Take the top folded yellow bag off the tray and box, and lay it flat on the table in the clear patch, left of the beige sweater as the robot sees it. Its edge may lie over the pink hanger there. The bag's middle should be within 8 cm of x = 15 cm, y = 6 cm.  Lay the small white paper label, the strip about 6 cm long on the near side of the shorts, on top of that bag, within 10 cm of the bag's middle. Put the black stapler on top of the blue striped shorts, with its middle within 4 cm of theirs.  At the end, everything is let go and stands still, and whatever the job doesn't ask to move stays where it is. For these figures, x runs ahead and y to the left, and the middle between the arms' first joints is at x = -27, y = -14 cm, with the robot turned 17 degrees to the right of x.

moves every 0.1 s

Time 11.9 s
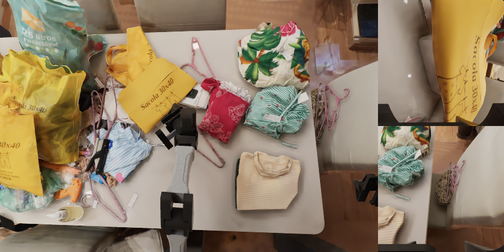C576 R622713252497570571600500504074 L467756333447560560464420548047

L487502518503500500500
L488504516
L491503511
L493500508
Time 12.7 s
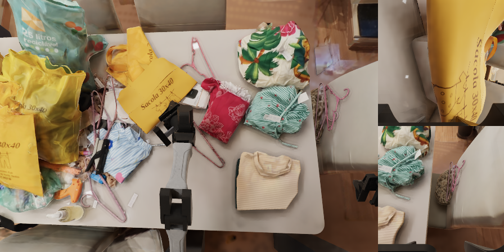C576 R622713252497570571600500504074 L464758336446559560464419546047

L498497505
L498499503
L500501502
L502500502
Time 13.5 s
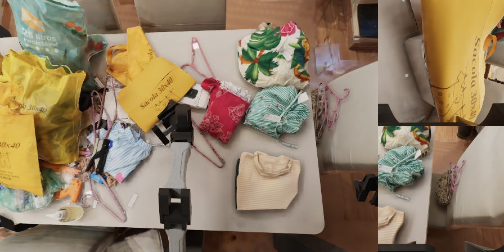C576 R622713252497570571600500504074 L463758337447559561464419547047

hold
hold
hold
hold
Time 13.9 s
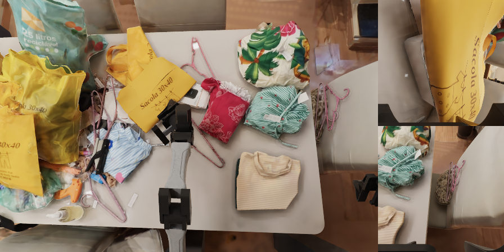C576 R622713252497570571600500504074 L463757338447558561464419546047

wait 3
L498497501
L497495502
L496495503
L496498503
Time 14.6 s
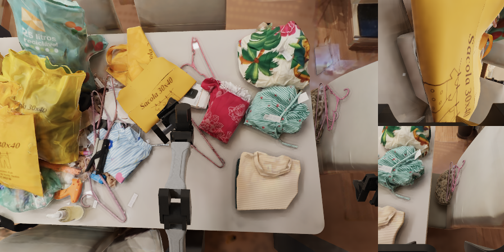C576 R622713252497570571600500504074 L463755339447557563464418544047

L496504500
L496508497497500500500
L496510496496500500500
L496509496496500500500
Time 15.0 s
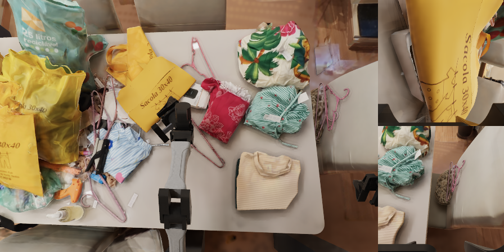C576 R622713252497570571600500504074 L463754340447556563464417543047

L496509496496500500500
L496508496496500500500
L498505496497500500500
L500502498
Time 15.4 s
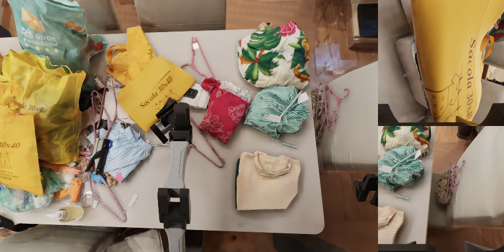C576 R622713252497570571600500504074 L462756339447558562464419546047

hold
hold
hold
hold
hold
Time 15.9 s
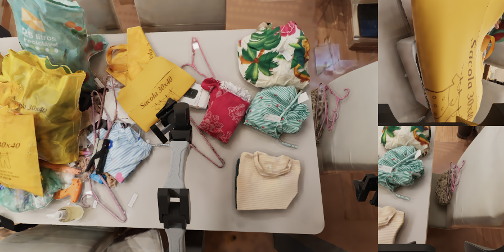C576 R622713252497570571600500504074 L462756339447559561464419546047

L501500500500500500460
L501500500500500500460
L501500500500500500467
L500499500500500500487
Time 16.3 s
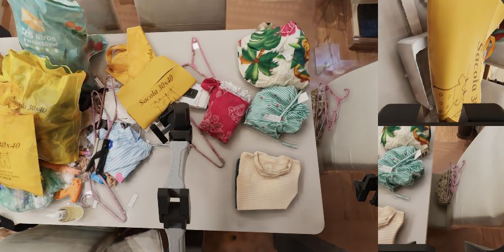C576 R622713252497570571600500504074 L462756339447559561464419546012

L499499500500500500489
L500499500500500500489
L500499500501500500489
L502486499
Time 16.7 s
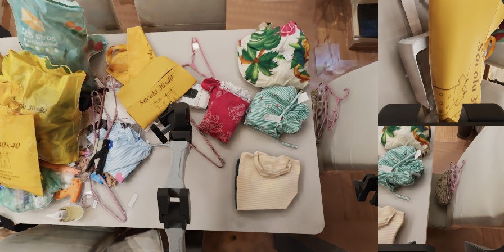C576 R622713252497570571600500504074 L462756339447559561464419547012

L503473497502500501490
L504458494
L504442492504500502490
L508426486504501502490
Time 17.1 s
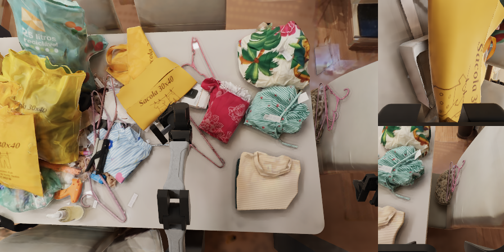C576 R622713252497570571600500504074 L462754337447560560464420549012

L512413483505502501490
L517409475504504500490
L520415467502506500490
L519432465499507499490
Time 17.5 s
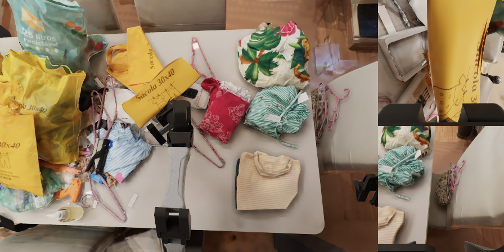C576 R622713252497570571600500504074 L466732333449557564466418546012

L518449465497507499490
L514468471496505499490
L512480474495504499490
L508488480496503499490
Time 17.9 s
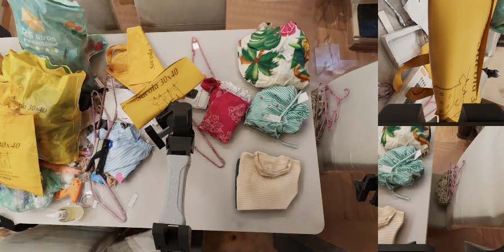C576 R622713252497570571600500504074 L470719327453559566467419549012

L506490484497502500490
L504487487
L504484489
L504482491
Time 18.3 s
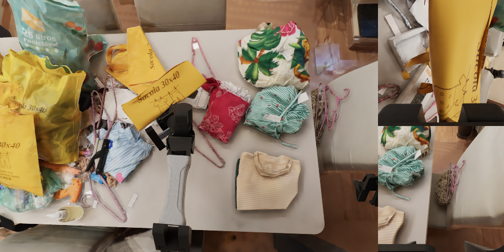C576 R622713252497570571600500504074 L470721325454562564467421552012

L504482491
L503482492
L501486495
L500494498
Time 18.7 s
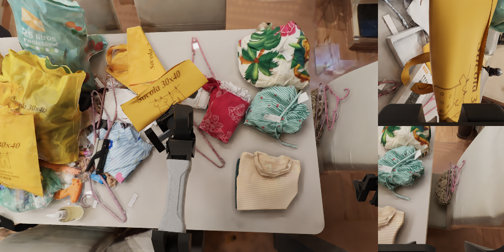C576 R622713252497570571600500504074 L471715323454560566468420550012

L499503500
L499507501
L499506501
L499504502
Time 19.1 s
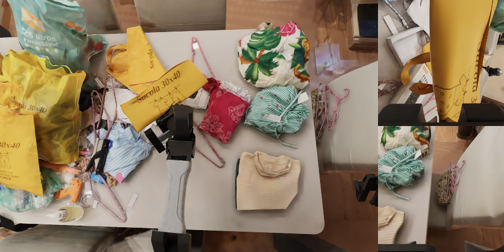C576 R622713252497570571600500504074 L471715323454560566468420551011

L499504502
L499504502
L499503501
L500504501
L500504501
L499503501
L501505487500506500490
L504506472499511500490
L508503448500521499490
L511482438505527498490
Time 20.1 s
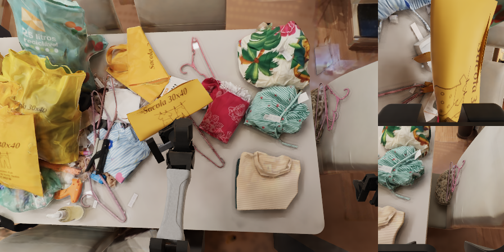C576 R622713252497570571600500504074 L474728308463568563475428564011

L511465433511532497490
L514459436514535497490
L519467436513537497490
L522479433509539498490
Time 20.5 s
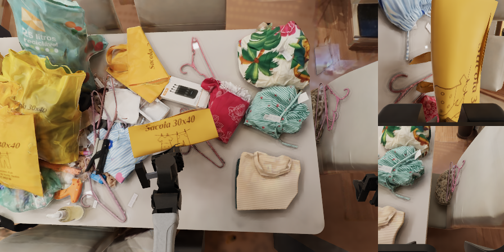C576 R622713252497570571600500504074 L475723283486567573491425566011

L523489430507540498490
L522493427505540499490
L519502434505535499490
L517511440503531499490
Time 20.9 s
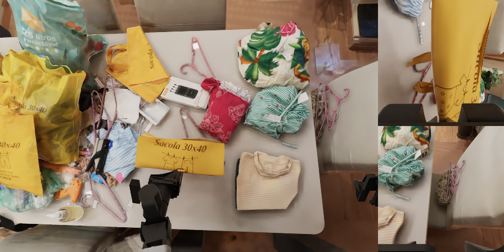C576 R622713252497570571600500504074 L478723261511563577511423562011

L512527449501524499490
L506536456500518499490
L502536461500513499490
L497529467503510500490
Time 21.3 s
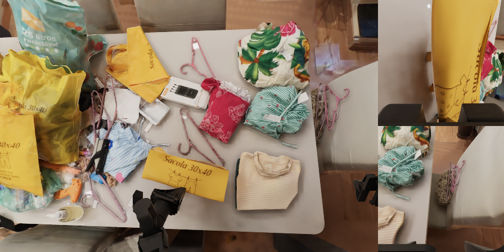C576 R622713252497570571600500504074 L479738245525568569518426565011

L494517471505508501490
L492510473506506503490
L491510471504505503490
L491516466500504503490
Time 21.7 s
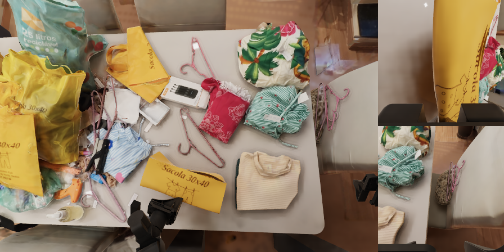C576 R622713252497570571600500504074 L475742237526564572522423561010

L493522464496503502490
L496527464494503501490
L500528470493503501492
L501527478494503501492
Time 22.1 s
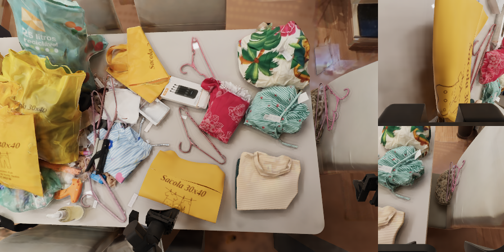C576 R622713252497570571600500504074 L472750227524569568524428565008

L501527485494503502492
L500529488494502502492
L496527492495501503492
L492524495497500505492
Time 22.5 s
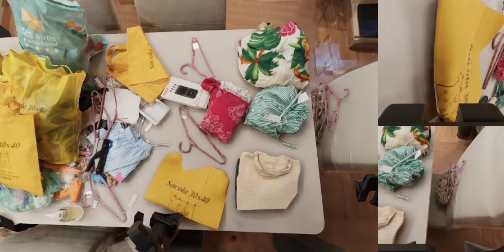C576 R622713252497570571600500504074 L475758223529573562524432569008

L490515500499499506492
L490509502500498505492
L491506502499498505492
L492505501499498504492
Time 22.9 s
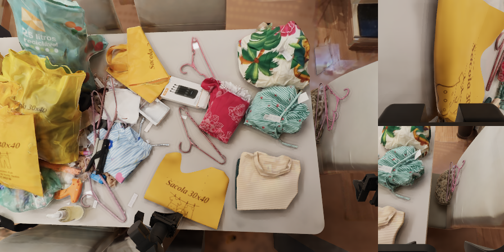C576 R622713252497570571600500504074 L474761223528573562527432568008

L492505500499498504492
L493505500498498503492
L494504499498498502492
L496504499
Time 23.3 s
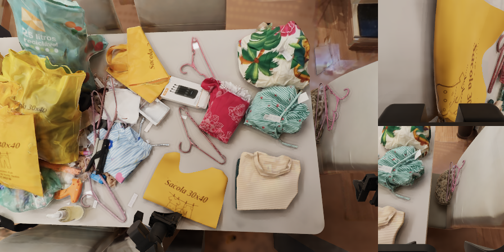C576 R622713252497570571600500504074 L473762223526574562527433569008

L497502499
hold
hold
hold
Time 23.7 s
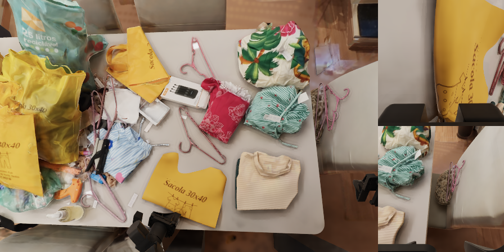C576 R622713252497570571600500504074 L472762223524575562527434570008

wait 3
L501499500500500500524
L501499500500500500524
L501499500500500500522
L502500499
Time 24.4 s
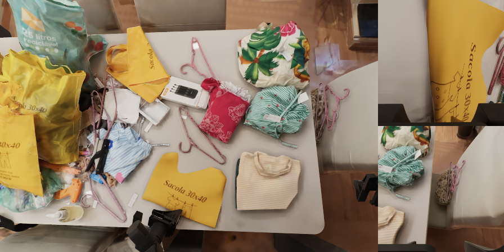C576 R622713252497570571600500504074 L472762223525574563527433569032

L501501498
L501501498
hold
L497491492
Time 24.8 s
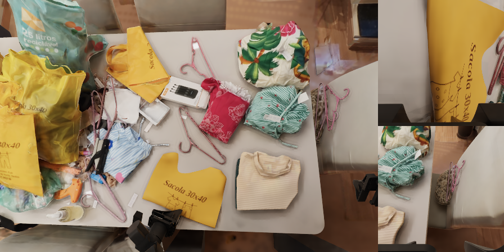C576 R622713252497570571600500504074 L472762223524574562527433569032

L493481485
L483466487497511509500
L475452496497524519500
L465450507497536525500
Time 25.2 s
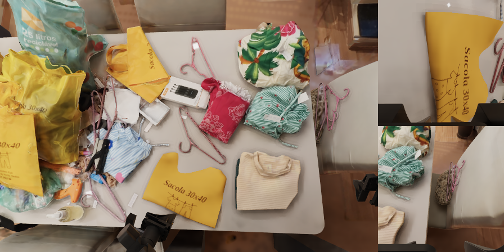C576 R622713252497570571600500504074 L464752220520580557540440569032

L462461507495542527500
L464483504490546523500
L465495502488549521500
L462501506487552520500
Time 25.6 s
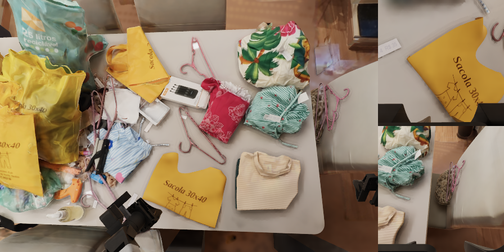C576 R622713252497570571600500504074 L451746224521590539578461548032

L458502510489553520500
L454502513490553520500
L452502514490553519500
L452502515490551518500
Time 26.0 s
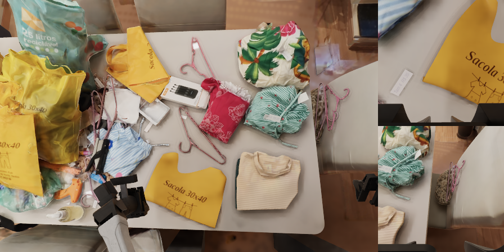C576 R622713252497570571600500504074 L439747227518596519597479512032

L454502516491549517500
L460501514492543515500
L465501513493538513500
L473500513496529510500
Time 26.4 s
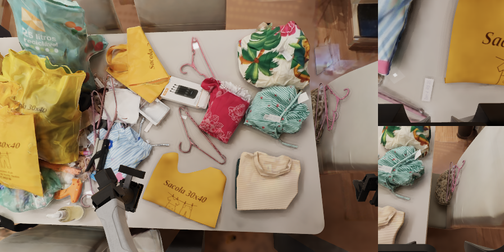C576 R622713252497570571600500504074 L425749230506600502595495468032

L479500513498522507500
L486499513500514504500
L492499513501509502500
L496499513502506500500
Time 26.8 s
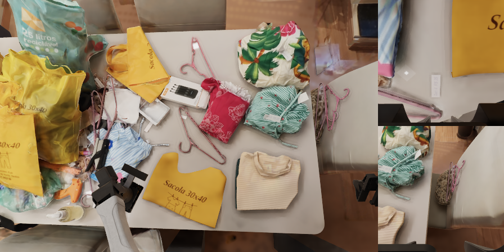C576 R622713252497570571600500504074 L421749229501600497590498456032

L498500513503504499500
L498500513504503499500
L499500513504502499500
L499500512504502499500
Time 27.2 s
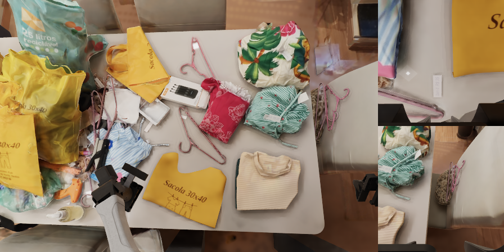C576 R622713252497570571600500504074 L421749230501600497589498454032

L500501510503501499500
L501501507
L502502505
L502501504
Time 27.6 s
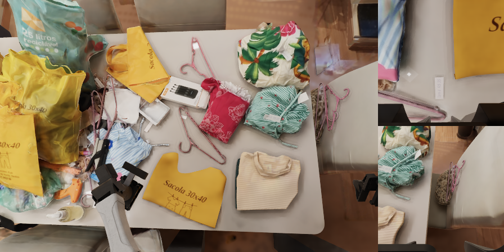C576 R622713252497570571600500504074 L421749232501600498588498453032

L501501504
L500500503
L499500502
hold
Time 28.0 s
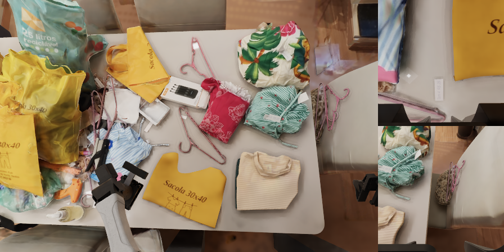C576 R622713252497570571600500504074 L421749232501600499588498453032

hold
hold
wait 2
L499515501
L499530503
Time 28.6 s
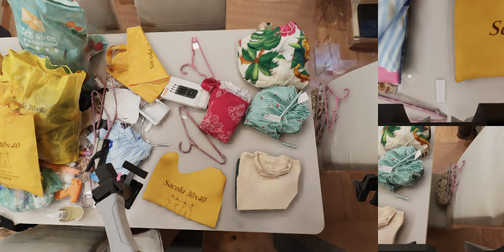C576 R622713252497570571600500504074 L420750234500600500588500453032

L500541502
L503548498
L504538496
L502527498
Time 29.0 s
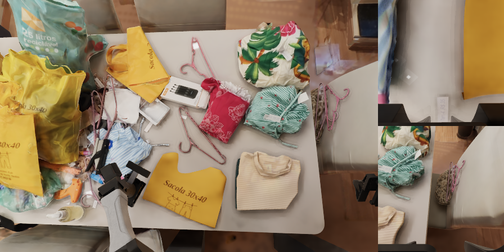C576 R622713252497570571600500504074 L420761234501600499588498453032

L502517498
L503514497
L505514494
L506514492497499498500
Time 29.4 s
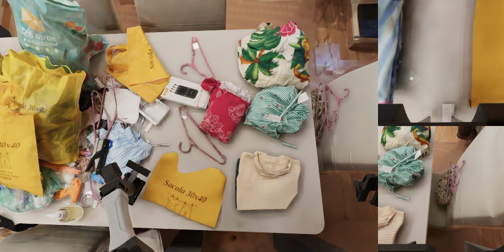C576 R622713252497570571600500504074 L419764236499600502588501453032

L506512491497499498500
L507510490497499498500
L507509490497499498500
L507508489497499498500
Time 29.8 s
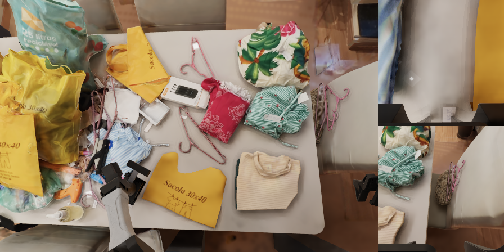C576 R622713252497570571600500504074 L419765236499600502588502453032

L507508489497499498500
L507507490497499498500
L507507490497499498500
L507507490497499498500
L507507490497500498500
L507507490497499498500
L507507490497499498500
L507507490497499498500
L507507490497499498500
L507507490497499498500
L507507490497499498500
L503500496499500500500
L498493502502500501500
L501492499499500499500
L504491495497499498500
L506492492497499498500
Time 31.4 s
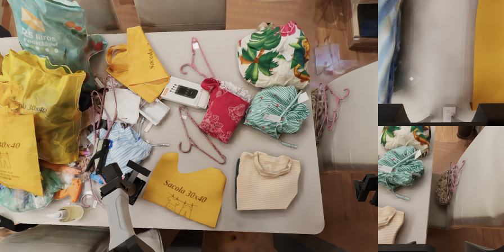C576 R622713252497570571600500504074 L419765236500600501588501453032

L508493489497499498500
L507494492
L506496492
L506498492
L506501492
L506502493
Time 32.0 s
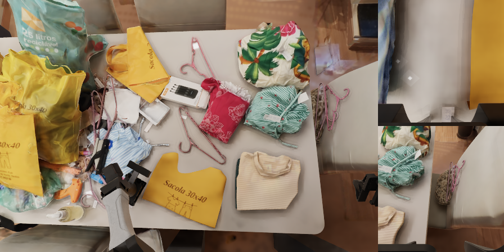C576 R622713252497570571600500504074 L420765235500600501588500453032

L505504493
L505504493
L505503493
L505503493
L505503493
L505503493
L505503493
L505503493
L505503493
L505503494
L505503493
L505503493
L505503494
L505503493
L501495499501500501510
L498487504504500502510
L502488499503500501506
L507489495502499501500
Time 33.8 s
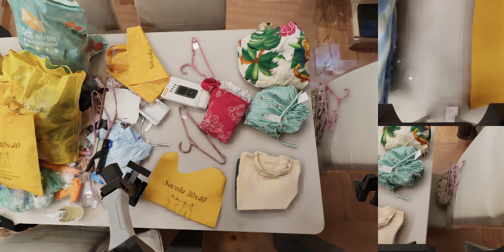C576 R622713252497570571600500504074 L420765235500600501588500453043

L507489495
L505489496
L502489499
L501489500
L501489500
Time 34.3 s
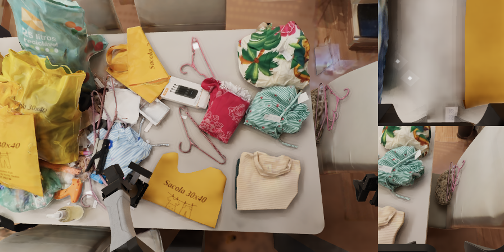C576 R622713252497570571600500504074 L421765234500600501588500453042

L501489500
L501490500
L501493500
L502498499
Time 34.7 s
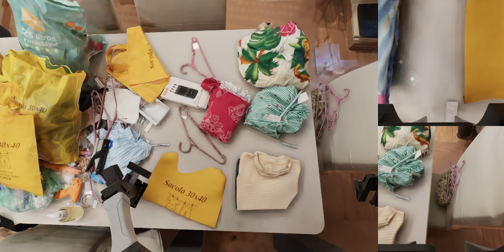C576 R622713252497570571600500504074 L421762234498600503589503454042

L502501498
L502501498
hold
hold
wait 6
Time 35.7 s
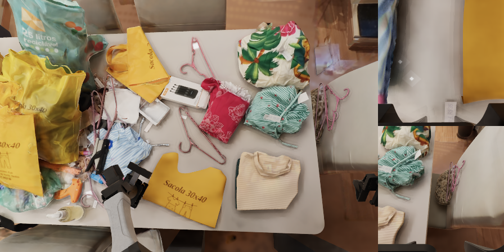C576 R622713252497570571600500504074 L421762234499600503589502454042

hold
hold
hold
L503501496500502500494
L507501493500503500494
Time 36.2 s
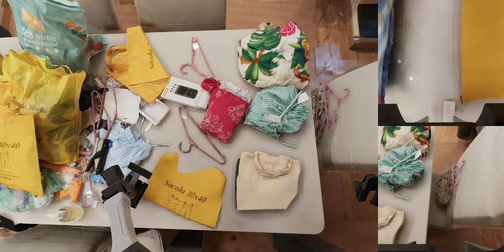C576 R622713252497570571600500504074 L422762233500600502589501454036

L506500494500503500500
L501497500502503501500
L497496505503502502500
L497497504503502502500
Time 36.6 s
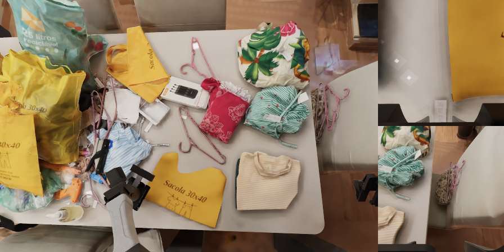C576 R622713252497570571600500504074 L424763231500600500588500453035

L497498504502502501500
L497498504502502501500
L496498505502502501500
L496498505502502501500
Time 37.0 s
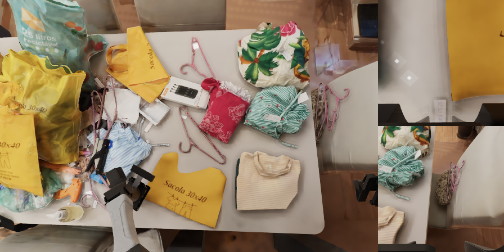C576 R622713252497570571600500504074 L424763231500600500588500452035

L497498505502501501500
L497498504
L497498504
L497499503
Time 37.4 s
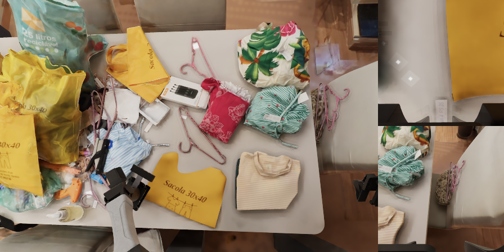C576 R622713252497570571600500504074 L423762231500600501587501451035

L498499503
L498499502
L498499502
L499499502
L499499502
L499499501
hold
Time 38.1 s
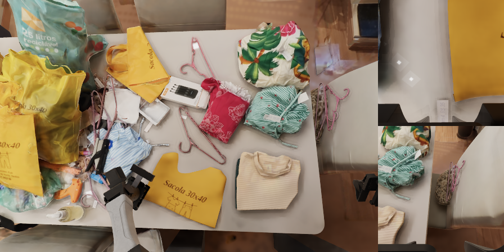C576 R622713252497570571600500504074 L423762232500600502587501451035

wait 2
L500503499
L501507498498500499500
L502509497497500499500
L503511496496500498500
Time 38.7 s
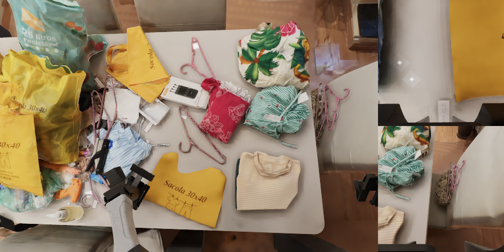C576 R622713252497570571600500504074 L423762232499600503587502451035

L502513495496500498500
L503514494495500497500
L503514494495500497500
L503514495495500497500
L503513495496500498500
L503512495496500498500
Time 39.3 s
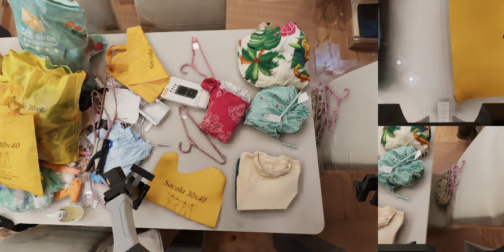C576 R622713252497570571600500504074 L423763232500600502587501451035

L503512495496500498500
L503512495496500498500
L502510495496500498500
L502507496
